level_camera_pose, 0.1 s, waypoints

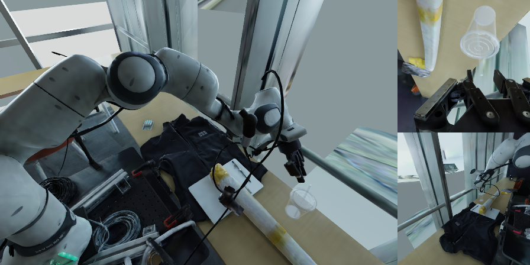R 378 587 381, 43 74 -52, 58 21 79, 40. Camera 804, 0 69 72, 100 0 0
R595647345543574448558521579040

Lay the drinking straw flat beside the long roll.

R595647347544575450555522580040
